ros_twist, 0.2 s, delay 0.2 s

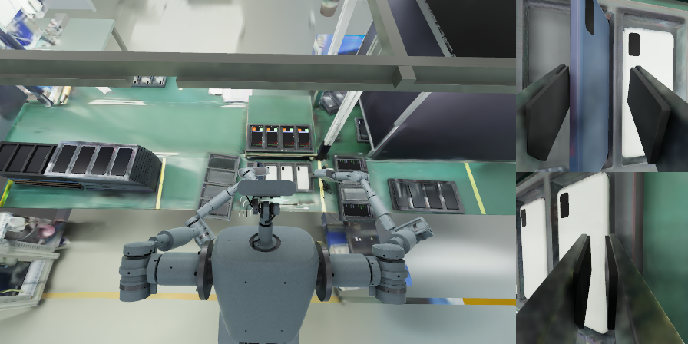R 560 -320 47, 34 54 -77, -1 -82 -58, 9. L 565 10 73, 39 -23 -89, -1 -97 25, 42. Camera -21 24 1359, 42 0 -91, 1 -100 1

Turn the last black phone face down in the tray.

right_twist: {linear: {x: -0.053, y: 0.135, z: 0.043}, angular: {x: -0.63, y: -0.24, z: -0.07}}
right_gripper: {position: 0.015}
left_twist: {linear: {x: 0.001, y: 0.057, z: -0.092}, angular: {x: 0.24, y: 0.00, z: 0.00}}
left_gripper: {position: 0.055}
